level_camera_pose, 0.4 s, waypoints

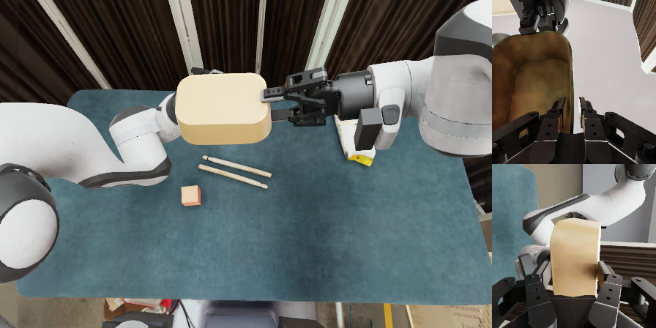R 48 406 261, -97 25 1, -25 -97 1, 55. L -57 413 315, 57 -81 -12, -2 -17 99, 17. Camera 860, 0 94 35, 100 0 0
R512602315403525501475403501055 L486603329557419488498483599017

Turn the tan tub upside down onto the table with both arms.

R512601315403524501476403500015 L483608329558419488497483599045
